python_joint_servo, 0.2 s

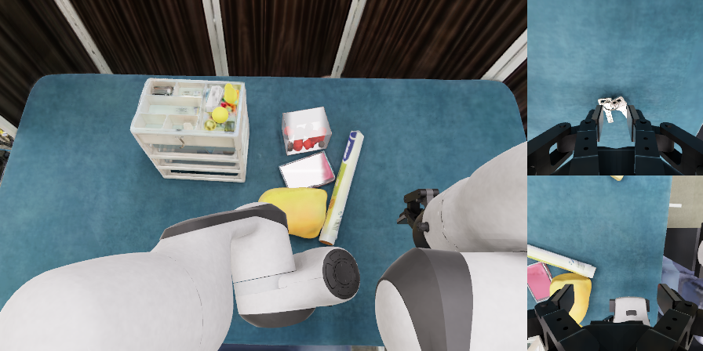R joints 1 -41 -1 -154 -1 113 45, 327 -253 317, 0 0 -100, -100 0 0, 85. L joints -14 21 -33 -140 38 137 -34, 296 -35 36, 1 33 -94, -100 0 -1, 27. Camera 247 -34 858, 35 0 -94, 0 -100 0
right.servo_j([0.010, -0.714, -0.018, -2.688, -0.017, 1.967, 0.786])
right.gripper.move(0.085)
left.servo_j([-0.240, 0.368, -0.572, -2.440, 0.657, 2.387, -0.585])
left.gripper.move(0.027)

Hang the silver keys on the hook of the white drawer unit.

left.servo_j([-0.251, 0.413, -0.557, -2.406, 0.666, 2.399, -0.601])
